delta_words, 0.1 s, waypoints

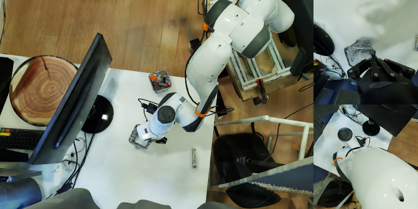R -30 1413 80, -19 96 -22, 91 9 -41, 5. Camera 1529, 0 98 18, 100 0 0

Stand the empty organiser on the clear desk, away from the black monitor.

R right 34 up 1 away 21 tipaway 1 close 5
